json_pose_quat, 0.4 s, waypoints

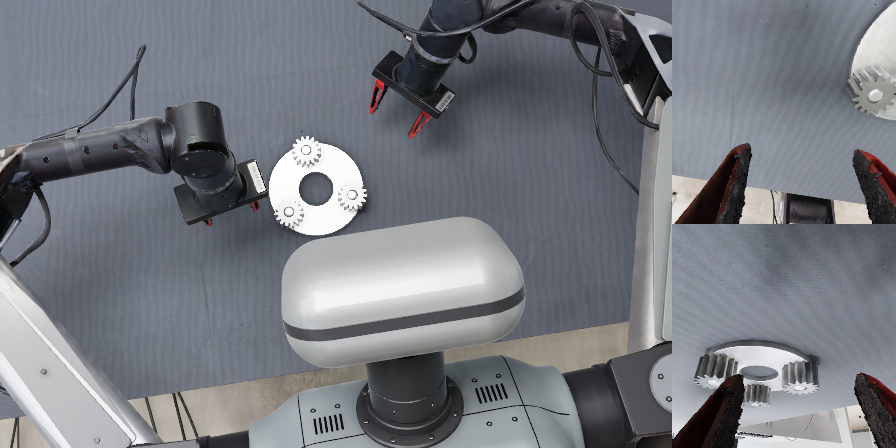R 414 -84 81, -35 37 -86, -72 -69 0, 55. L 313 156 125, -17 -3 -98, 18 -98 0, 55. Camera 78 59 1314, 16 -3 -99, -18 -98 0
{"right": {"position": [0.414, -0.084, 0.081], "rotation": [0.103, -0.887, 0.379, 0.241], "gripper": 0.055}, "left": {"position": [0.313, 0.156, 0.125], "rotation": [0.006, 0.992, 0.091, -0.086], "gripper": 0.055}}

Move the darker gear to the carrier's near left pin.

{"done": true}
